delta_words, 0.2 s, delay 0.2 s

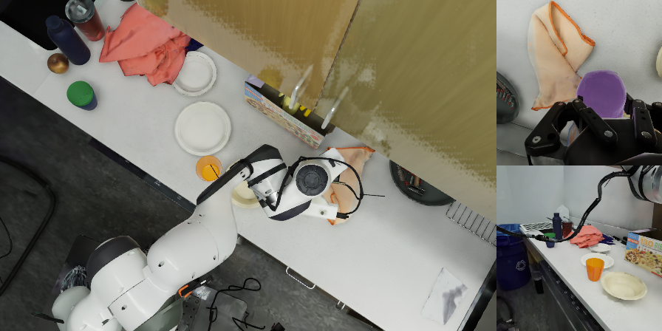R 189 1342 251, 15 96 22, -98 11 19, 59. Camera 1460, 0 98 20, 100 0 0

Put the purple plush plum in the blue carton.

R left 9 up 12 away 13 tipaway 3 cw 3 close 40
